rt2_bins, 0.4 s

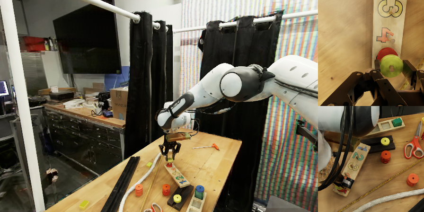R 696 -131 62, -6 10 -99, 41 91 6, 36. Camera 138 476 597, 70 -67 -24, -69 -72 -3

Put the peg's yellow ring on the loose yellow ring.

0 129 127 140 128 128 128 255
